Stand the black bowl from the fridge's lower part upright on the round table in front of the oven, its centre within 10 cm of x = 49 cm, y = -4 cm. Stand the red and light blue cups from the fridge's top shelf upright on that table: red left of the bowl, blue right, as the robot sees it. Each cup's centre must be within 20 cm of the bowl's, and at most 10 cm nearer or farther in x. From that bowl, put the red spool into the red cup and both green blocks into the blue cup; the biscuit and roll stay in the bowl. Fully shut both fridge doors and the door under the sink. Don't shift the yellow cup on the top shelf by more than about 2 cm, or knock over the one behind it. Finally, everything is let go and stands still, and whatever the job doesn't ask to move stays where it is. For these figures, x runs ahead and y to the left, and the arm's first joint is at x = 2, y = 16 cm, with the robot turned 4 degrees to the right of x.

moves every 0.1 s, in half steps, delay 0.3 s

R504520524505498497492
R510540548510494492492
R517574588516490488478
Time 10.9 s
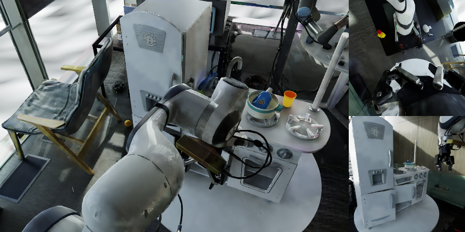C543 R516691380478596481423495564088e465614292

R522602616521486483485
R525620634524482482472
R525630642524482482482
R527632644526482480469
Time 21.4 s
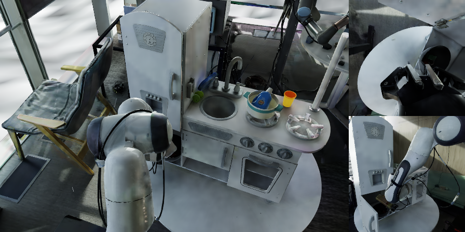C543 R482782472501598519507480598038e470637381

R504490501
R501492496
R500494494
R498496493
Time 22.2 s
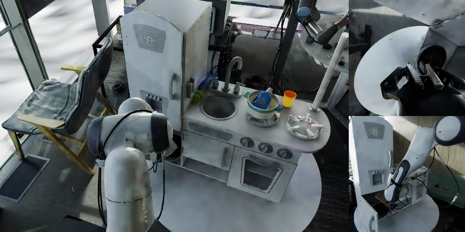C543 R483780474502597522506477597038e470637381

hold
hold
hold
hold
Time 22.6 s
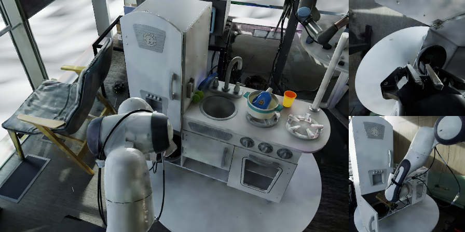C543 R483780473501597522507478597038e470637380

hold
R517526521504506499500
R530550541509514498500
R537582556509516498512
R536610566509516498512
R526620565505512497509
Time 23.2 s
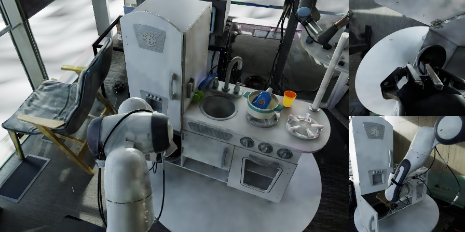C543 R483780474502597523508477597038e470638381

R514616562504508499500
R507588552502506499480
R502558546502504501480
R501526535502504501460
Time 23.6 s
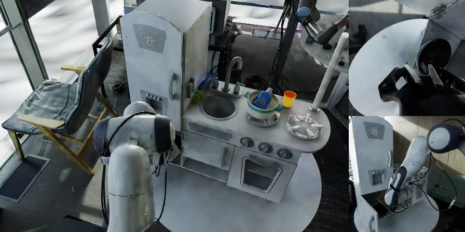C543 R488790478504597526513474596050e471646387

R499506527502504501463
R499502520502504501473
R496506513502504501483
R497508510500504500493
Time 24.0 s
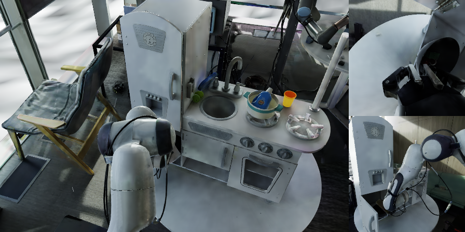C543 R489797482504596527513473595022e472653392

R500508508
R500508508
R500508508
R500508508
